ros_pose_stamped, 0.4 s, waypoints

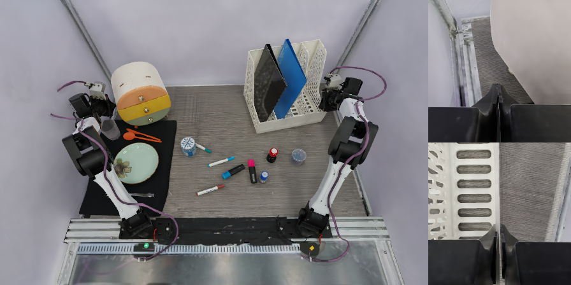R 547 -474 67, 72 13 -68, 19 -98 0, 3. L 549 514 105, 91 -18 -37, -19 -98 2, 0. Camera -160 8 963, 50 3 -87, 0 -100 -3
right_pose: {position: {x: 0.5474, y: -0.4744, z: 0.0675}, orientation: {x: -0.914, y: -0.087, z: -0.395, w: 0.036}}
right_gripper: {position: 0.0034}
left_pose: {position: {x: 0.5493, y: 0.5140, z: 0.1048}, orientation: {x: 0.824, y: -0.074, z: 0.559, w: 0.060}}
left_gripper: {position: 0.0000}

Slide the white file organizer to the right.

right_pose: {position: {x: 0.5470, y: -0.4863, z: 0.0687}, orientation: {x: -0.915, y: -0.068, z: -0.397, w: 0.037}}
right_gripper: {position: 0.0000}
left_pose: {position: {x: 0.5486, y: 0.5145, z: 0.1063}, orientation: {x: 0.823, y: -0.074, z: 0.559, w: 0.060}}
